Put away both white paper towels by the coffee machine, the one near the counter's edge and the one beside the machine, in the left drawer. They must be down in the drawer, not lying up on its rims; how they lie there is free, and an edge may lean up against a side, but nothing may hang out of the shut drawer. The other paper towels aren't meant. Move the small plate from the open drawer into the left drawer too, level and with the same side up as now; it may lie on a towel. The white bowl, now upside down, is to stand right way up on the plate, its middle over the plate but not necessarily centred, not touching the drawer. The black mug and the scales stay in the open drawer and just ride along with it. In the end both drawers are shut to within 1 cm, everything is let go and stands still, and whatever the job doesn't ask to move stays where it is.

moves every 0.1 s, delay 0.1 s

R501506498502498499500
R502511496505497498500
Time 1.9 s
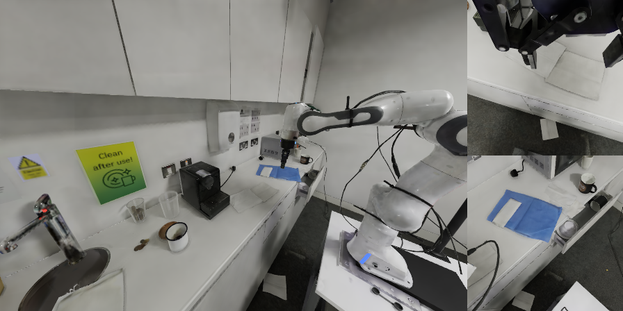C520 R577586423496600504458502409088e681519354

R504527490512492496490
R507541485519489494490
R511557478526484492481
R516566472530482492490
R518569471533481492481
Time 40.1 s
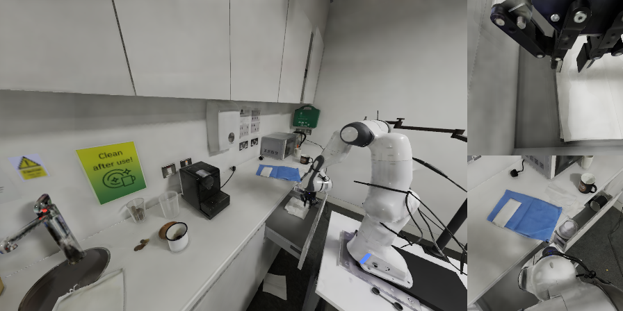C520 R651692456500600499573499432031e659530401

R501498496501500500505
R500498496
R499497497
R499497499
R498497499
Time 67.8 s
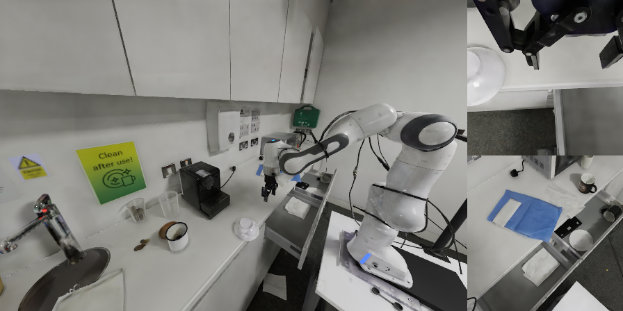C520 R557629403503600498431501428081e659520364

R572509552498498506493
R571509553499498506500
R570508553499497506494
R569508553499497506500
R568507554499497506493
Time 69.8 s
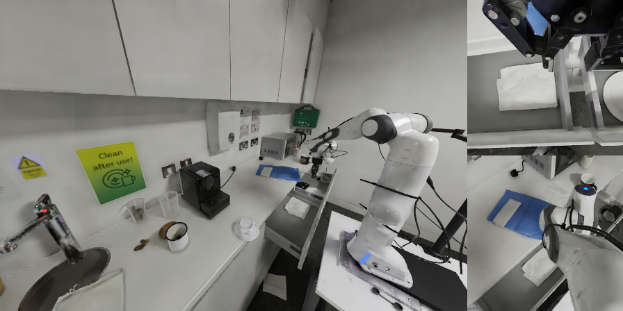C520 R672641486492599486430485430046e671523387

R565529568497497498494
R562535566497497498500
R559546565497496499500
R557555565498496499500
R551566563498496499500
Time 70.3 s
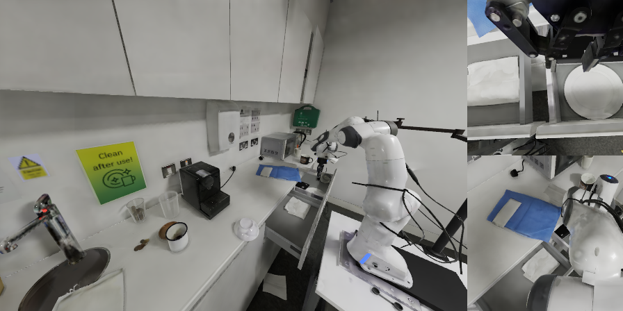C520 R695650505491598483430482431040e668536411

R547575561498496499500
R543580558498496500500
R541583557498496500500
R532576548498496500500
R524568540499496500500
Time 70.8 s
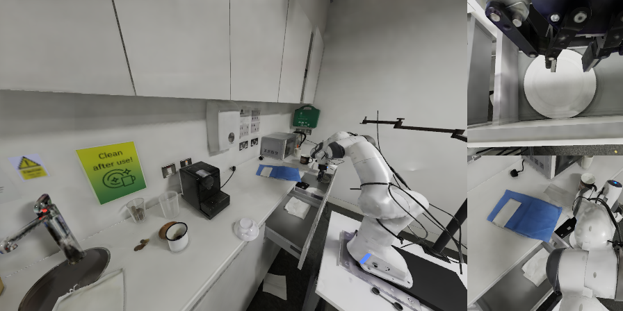C520 R712675520491597480430479431040e675560432

R512558530500496500500
R505550523501496499500
R500533518502497499500
R499520515502497499500
R500510514502498499500
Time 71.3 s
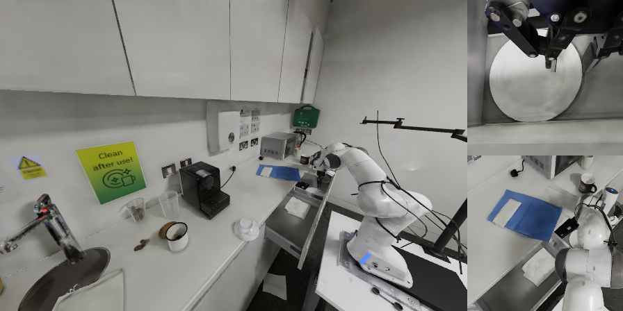C520 R717693526491597477431477431040e681578440

R500505512503498500500
R500505510
R500506508
R500507506
R500506505
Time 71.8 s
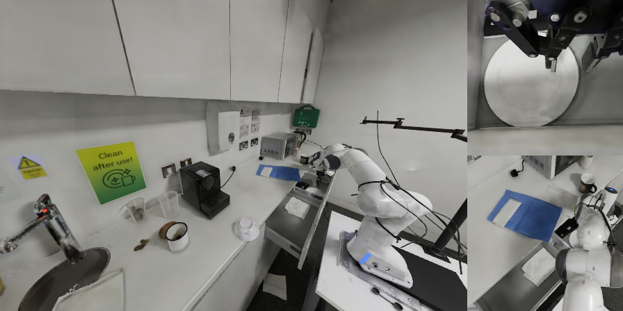C520 R717694528491597479432478430040e682581440

R501505503
R501502503
R501500502
hold
hold
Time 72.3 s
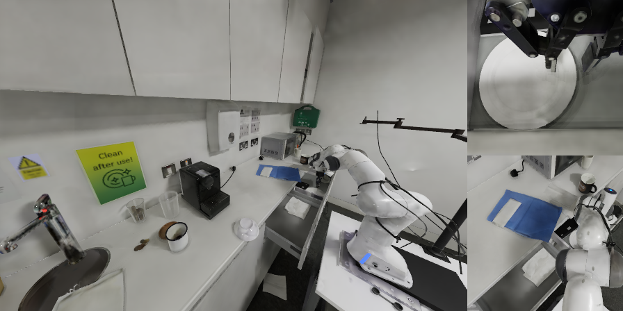C520 R717696529491597479433479429040e682582440

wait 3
R500502498
R500506498499500499500
R500509498
R500512498
R500512499
R501511500
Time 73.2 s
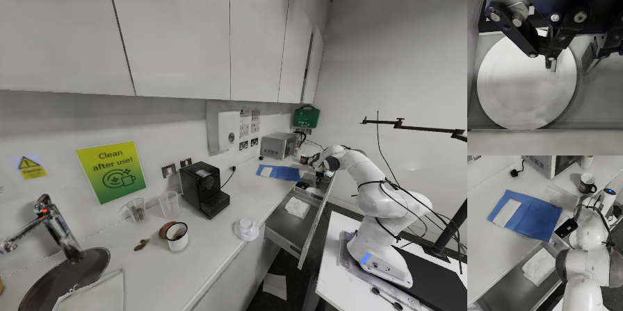C520 R717697529491597479433479429040e682583441

R498508497
R495505495
R492502492
R490501488
R489499485
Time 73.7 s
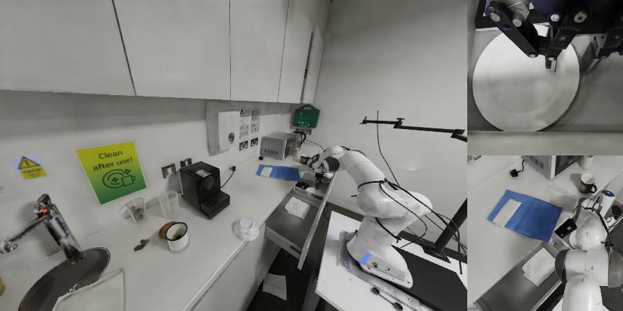C520 R716700529492598480433479429040e681584441

R487497482
R486497480
R485497479
R485497478
R486497478
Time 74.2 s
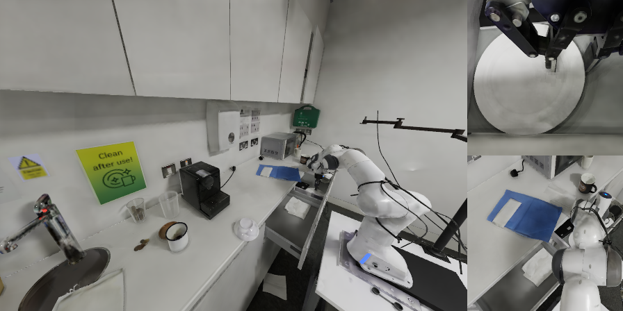C520 R713701526493598480433480429040e679580440

R489497481
R492497484
R494497487
R494497487
R494492487497501501500
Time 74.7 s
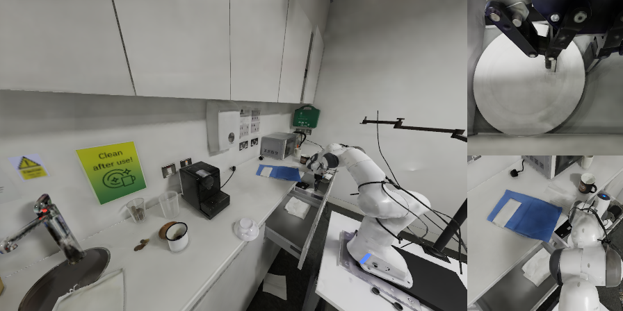C520 R711701524493598481433481429040e677577439

R493489487495501502500
R493480486492501506500
R492473486488501508500
R492466485485501511500
R491464484483501512500
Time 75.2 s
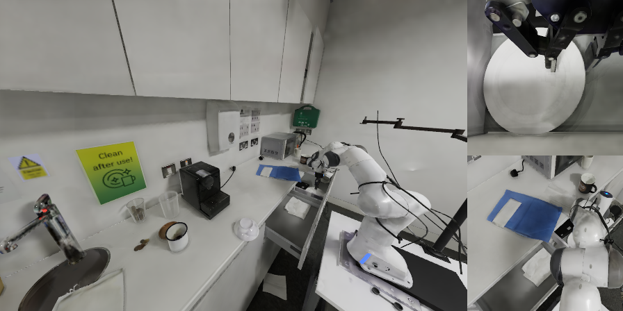C520 R711695524490597479432478430040e678575439

R490467483483501512500
R489470483483501512500
R487475483484501511500
R487479483485501509500
R487486482488502506500
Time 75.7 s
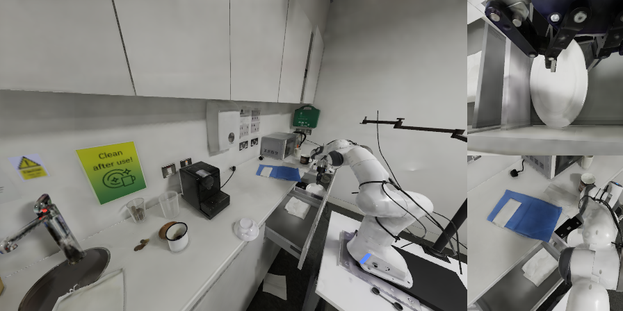C520 R706679518474589463438456435040e684575438

R487491481489502504500
R494499489492502502484
R501502497494503500484
R507505503496503499469
R511508508497503499479
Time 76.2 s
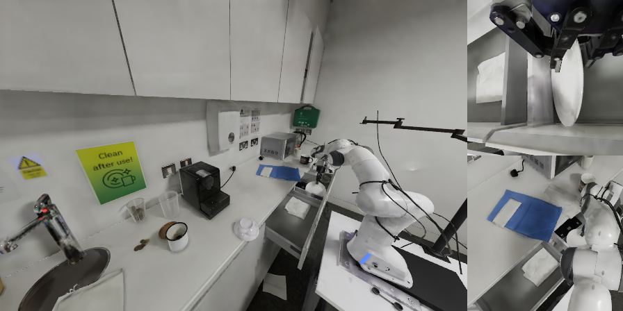C520 R702676513469584456442446439028e685575438

R511509508497503498476
R510508507497502498481
R508507506497502497490
R505505504497502498492
R504503502497502498492
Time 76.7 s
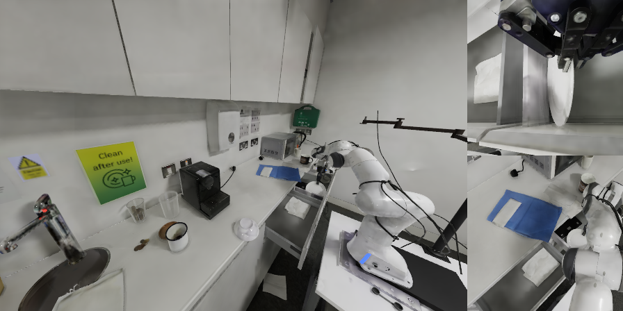C520 R704677514468584456442446439008e687578439

R503502501497502498492
R503502501497501498493
R501500502
hold
hold
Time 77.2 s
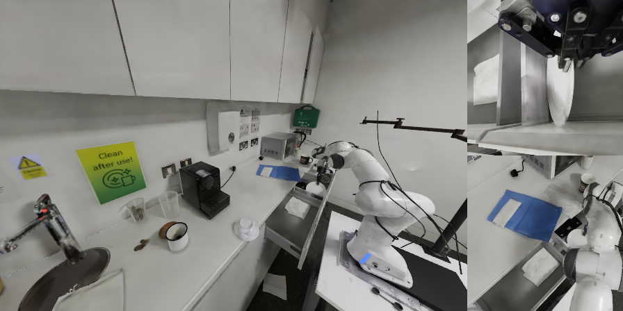C520 R705678515468584456440446441008e688580439

R503488504
R505476506
R505460507
R505447508
R505443509
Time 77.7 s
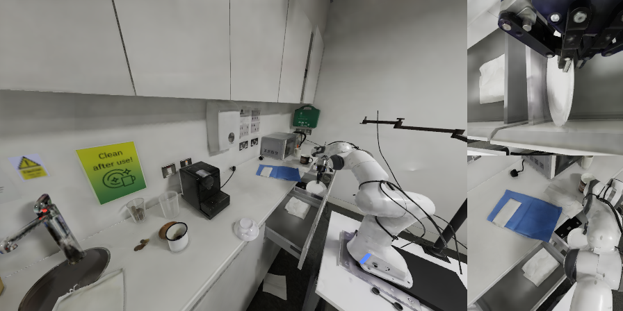C520 R704673515468582452440444443008e689582439

R505442509503501499493
R504453508504501499493
R504464507504501499493
R504477506504500499493
R503485506503500499493
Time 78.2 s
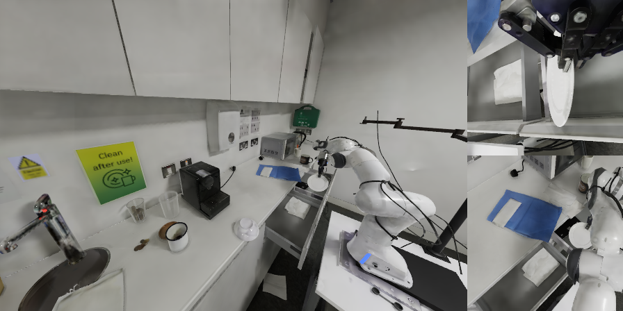C520 R705658516468582452440443443008e691579438

R503490506503500499493
R503491506503500499493
R504492507504500499493
R504492507504500499493
R504493506504500499493
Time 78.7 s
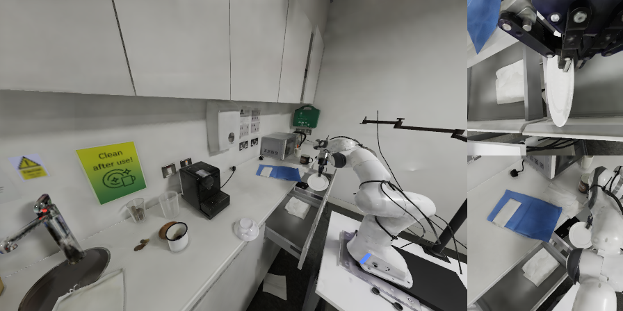C520 R705656515468582452440443443008e691578438

R503494505503500499493
R502497504
R500500502
R500502501
R500503499
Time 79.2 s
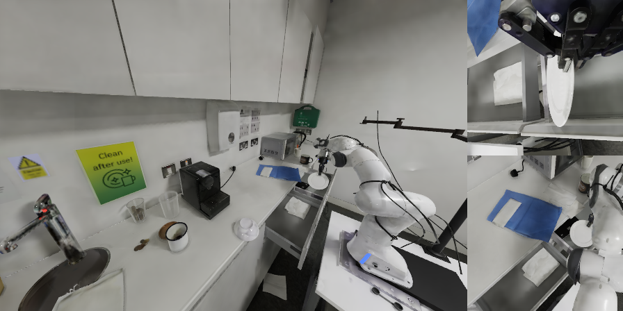C520 R706654517469583454440446442008e691577438

R500502498
R500501498
hold
hold
hold
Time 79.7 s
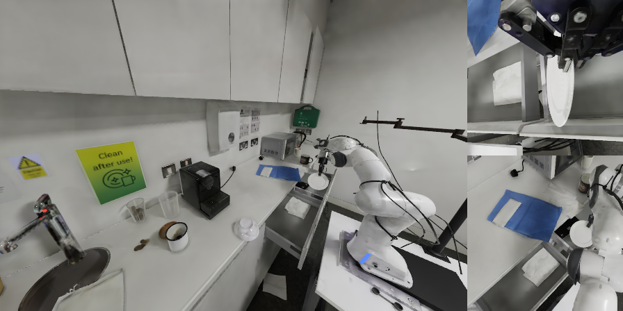C520 R706655517469583454439446442008e691577438

hold
hold
hold
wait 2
R495501495
R491501491500500501493
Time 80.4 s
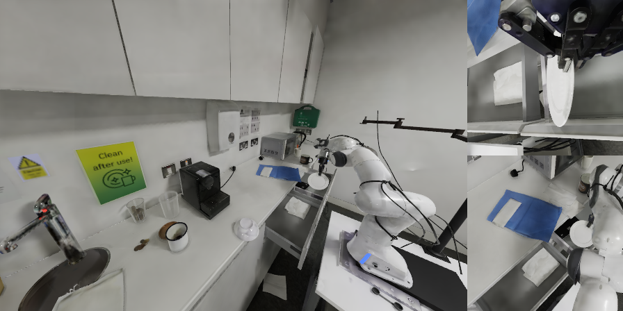C520 R706655517469583454440445442008e691577438

R477499476499500502493
R466497462497500503493
R452494445496500504493
R443492432496500505493
R439492423496500506493
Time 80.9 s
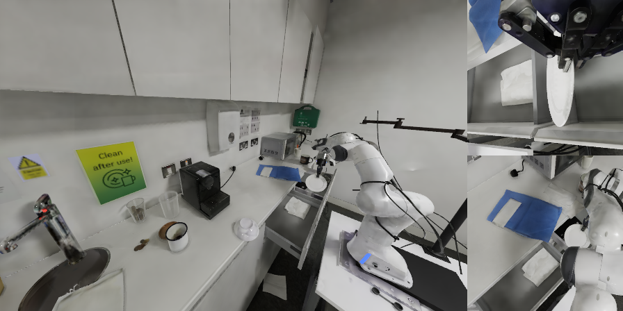C520 R695656510467582453442443442008e684564433

R437495412494501506493
R438501405493502507493
R439505405493503506493
R439503412494503506493
R439497423497504505493
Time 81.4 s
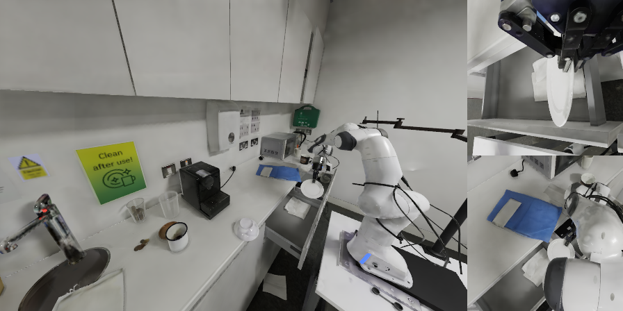C520 R671655482464576446448435444008e673542418

R437493432499505505493
R436491437499507504493
R436491440499507503493
R436491442499507503493
R436492444500507502493
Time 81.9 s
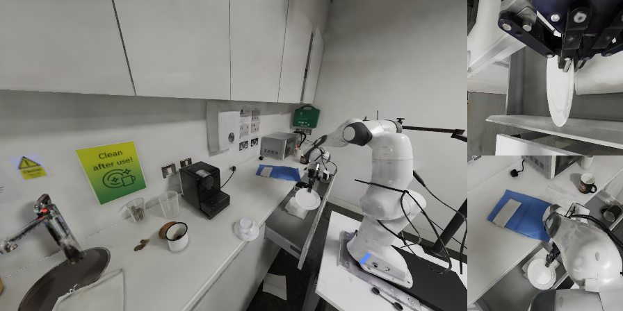C520 R649656456461571441454430446008e669531404

R436492446500508502493
R437493449500508502493
R438495451499508503493
R443506457499508502493
R447518463499508502493
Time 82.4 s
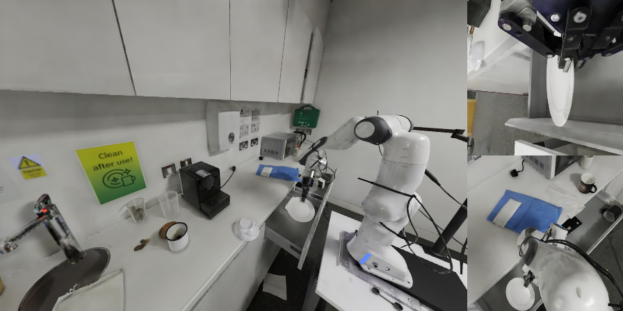C520 R622657428459568439457426448008e665524390

R455538472500508501493
R460554478500507501493
R469557489500506501493
R475554498499506502493
R480544508499506502493
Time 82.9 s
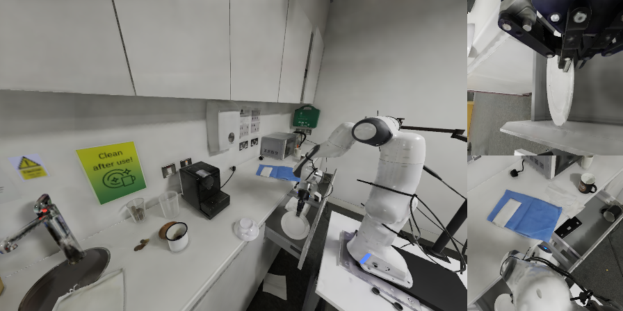C520 R608673411458568440456427448008e658526391

R483535515499506502493
R486522518499505502493
R486512520499505502493
R487506520499505502493
R487503520500505502493
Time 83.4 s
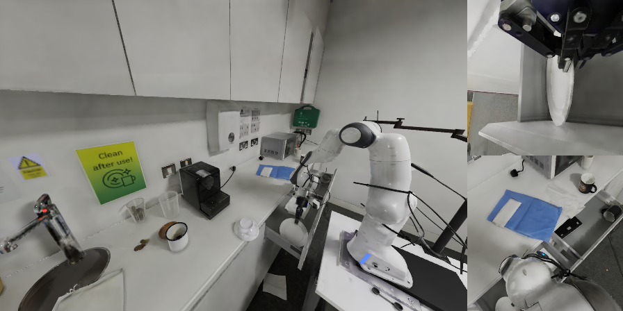C520 R607683408458568440455427449008e653531399

R487501520500505502493
R487501520500505502493
R489501518500505502493
R493502513499504502493
R498501507
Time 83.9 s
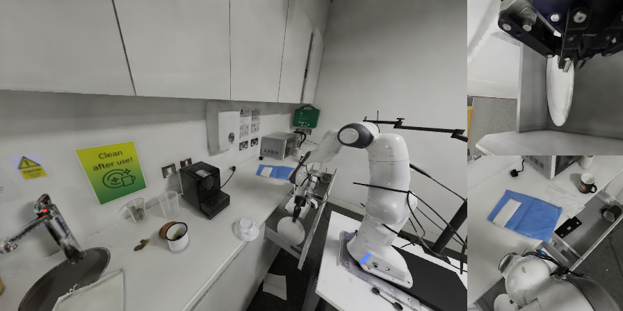C520 R604683412455568442455426450008e652532401

R501500503
R502499501
R501497499
R500496499
R500496498
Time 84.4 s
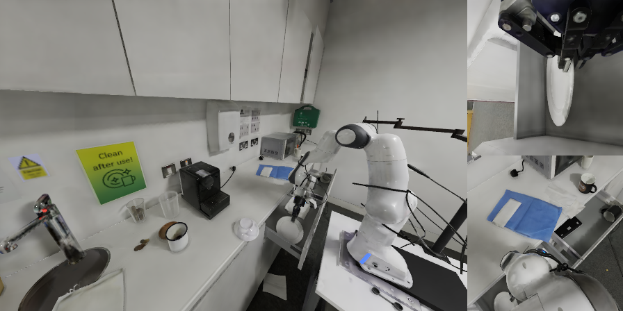C520 R604684414454567442454426451008e652533403

R500497498
R500498499
R500498499
hold
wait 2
R498497497501500500514
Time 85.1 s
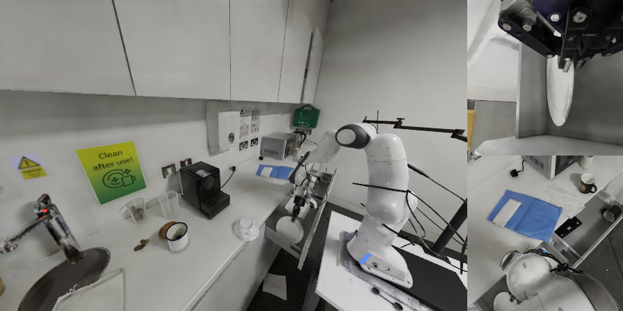C520 R604684414453566441455425452008e652533402

R496496495501500500507
R495495492501500499521
R494496489501499499514
R498504492501499499513
R503513497
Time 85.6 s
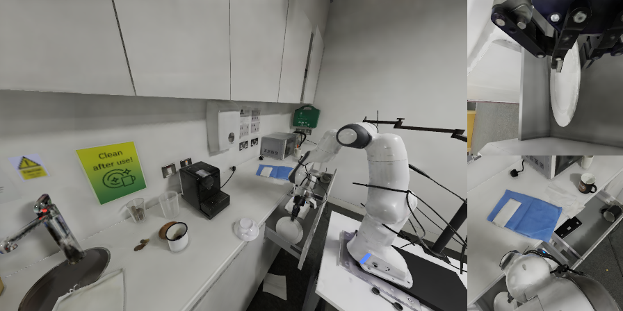C520 R602683413452566442455425452027e652533402

R507521502
R510528505
R511534509
R510537512
R508536512
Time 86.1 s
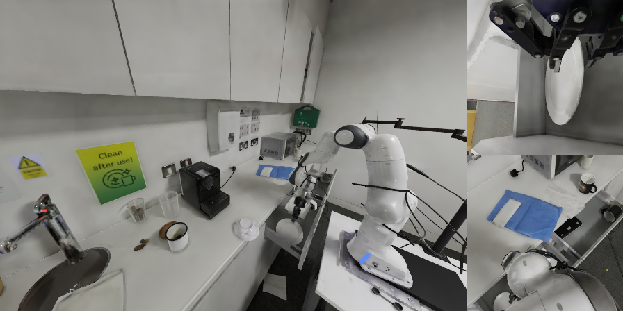C520 R604686413452565441456424451030e651535405

R507535511
R505528509
R504522506
R507517510501499497500
R511514514501499497500
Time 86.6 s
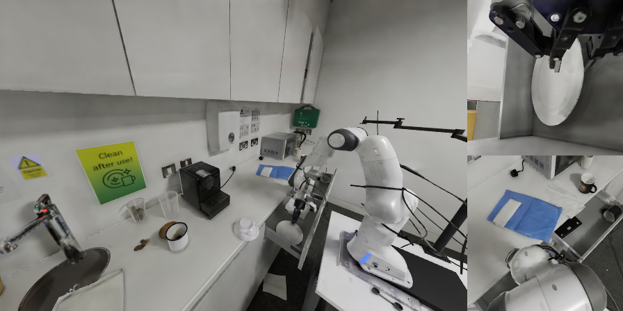C520 R606692416452565441456424452030e650540410

R516510517501499497500
R519507517501499497500
R518487513
R515468510
R511450506500498498500
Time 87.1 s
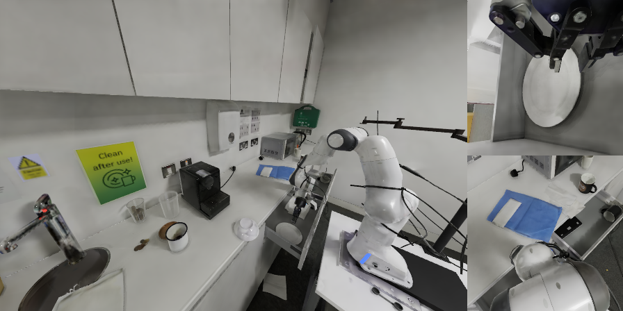C520 R610692422451566443456425451030e652539410

R508439503500498497500
R506439497500499496500
R506443492500499495500
R507459490500500495500
R508472490500500495500
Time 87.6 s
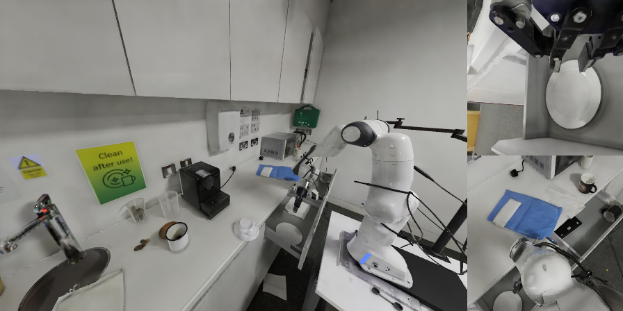C520 R610673425451564442458424451030e658530399

R508487491500500495500
R508497493500499495500
R508503494500499495500
R508505495499499495500
R507505496499499495500
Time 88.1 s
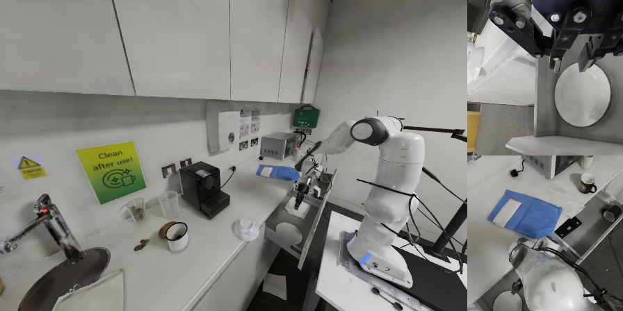C520 R610665423450565442458424451030e661525392

R507505497500499495500
R505504498500500495500
R503503500500500497500
R501503501
R500502501
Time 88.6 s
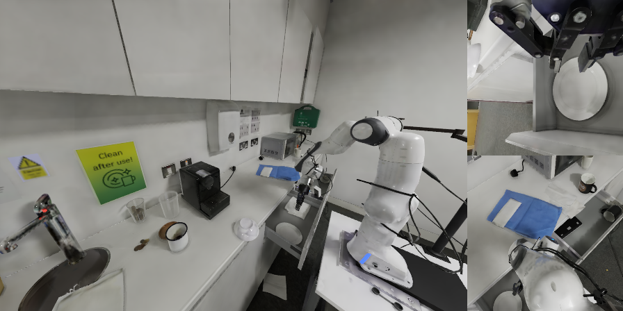C520 R611665422453566441455425452030e661525392

R500502501
R500502501
hold
hold
hold
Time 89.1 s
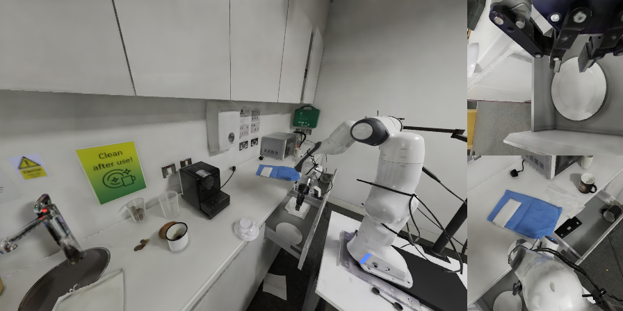C520 R611666422454566441455425451030e661525391

hold
R500499498501498497500
R500498496502496495500
R498496489505491488500
R497493484507487482500
R493489476511482475500
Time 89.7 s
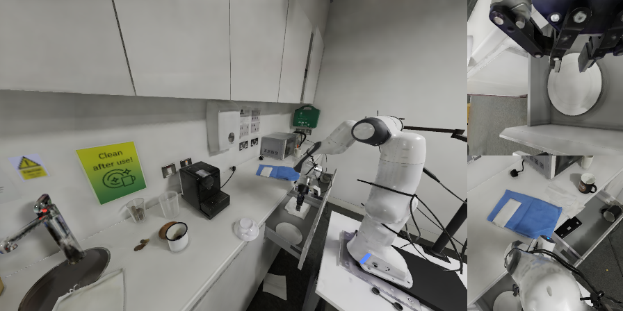C520 R612666421459570441453428449030e660525390

R490487470513479471500
R486488466517478470500
R483490464520478470500
R479493463523478472500
R476496463525477474500
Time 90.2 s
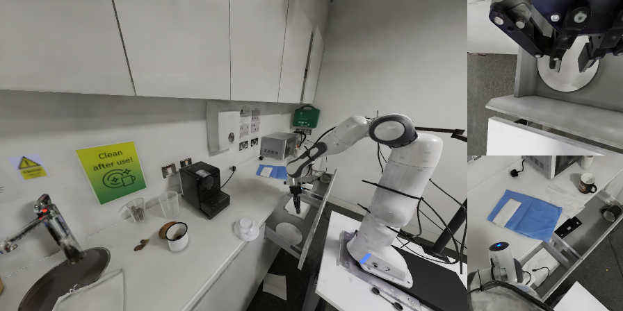C520 R608662410509587452449462422030e658521377

R472498463528477478500
R469499464530477481500
R466499465531478485500
R464500466531478487500
R463501466532479490500
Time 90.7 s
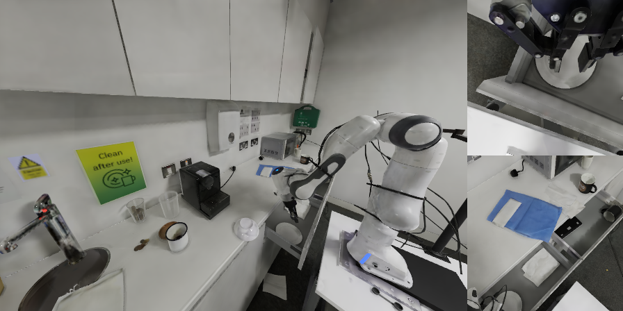C520 R598661395542591498473510404030e654521367

R462503466533479491500
R460504466534479494500
R459506466535480496500
R458508468535481499500
R457509469535481501500
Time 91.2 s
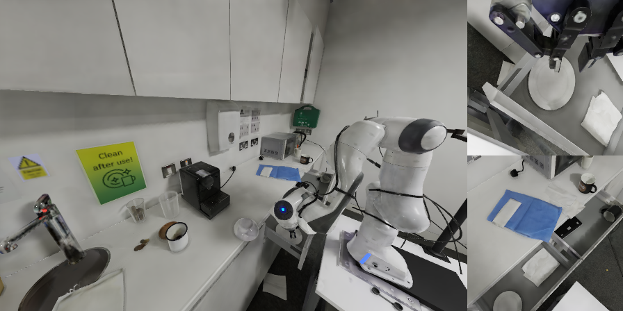C520 R586659384540579547499551414030e645524363

R457511471535482503500
R457512471536482504500
R457514472537482506500
R458515473538483507500
R460516476537484508500
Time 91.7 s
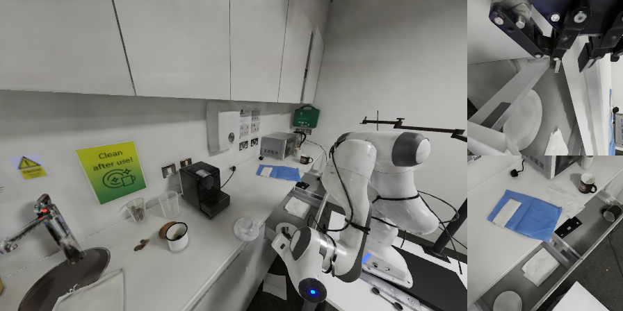C520 R571659374515548587512586451030e626534355

R462517479537484508500
R463516482537485509500
R464516483538485510500
R466514484538486511500
R468514485537486511500
